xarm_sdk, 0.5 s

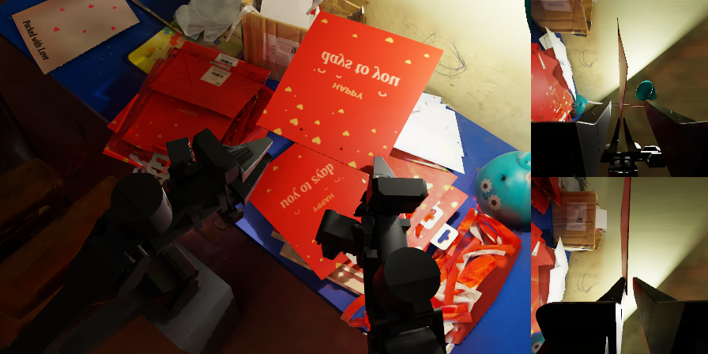R 285 53 304, 79 61 -3, 3 2 100, 6. L 203 186 310, 97 -22 -1, 1 0 100, 41. Camera -23 1 875, 32 26 -91, 63 -78 0
right.set_servo_cartesian([285.2, 52.8, 304.5, 91.8, -0.1, 127.5])
right.set_gripper_position(63)
left.set_servo_cartesian([202.8, 185.5, 310.0, 90.4, 0.3, 77.1])
left.set_gripper_position(401)

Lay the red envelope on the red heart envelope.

right.set_servo_cartesian([285.0, 53.0, 304.9, 91.8, -0.1, 127.5])
right.set_gripper_position(0)
left.set_servo_cartesian([225.8, 179.6, 305.2, 90.4, 0.3, 77.0])
left.set_gripper_position(459)
